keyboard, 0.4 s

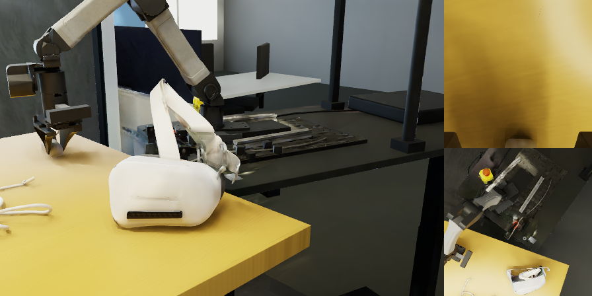R -409 332 1100, 2 100 1, -79 2 -61, 30. Camera 347, 0 29 96, 100 0 0

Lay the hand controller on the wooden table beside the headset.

> z39
